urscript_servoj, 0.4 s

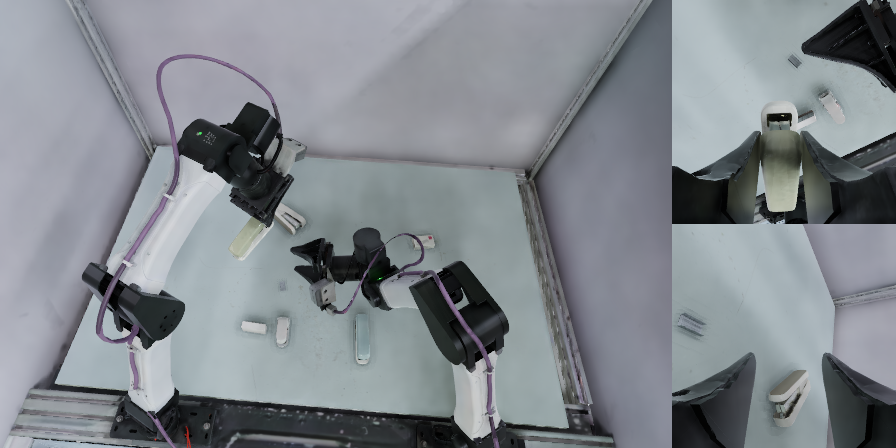R joints 34 119 57 44 -57 -80, 345 74 104, -4 98 -17, 43 17 89, 50. L joints -26 115 135 -89 2 5, 353 131 273, 31 -20 -93, -52 -85 1, 28. Camera -84 -28 938, 54 2 -84, 7 -100 2
servoj([0.5889, 2.0837, 0.9884, 0.7670, -1.0031, -1.3930]) # right
rq_move(110) # right
servoj([-0.4539, 2.0031, 2.3549, -1.5612, 0.0389, 0.0944]) # left
rq_move(175) # left

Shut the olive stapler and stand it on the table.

servoj([0.5829, 2.1122, 1.0937, 0.5701, -1.0915, -1.0682]) # right
rq_move(109) # right
servoj([-0.5465, 1.9769, 2.2576, -1.5889, 0.0851, 0.4311]) # left
rq_move(203) # left
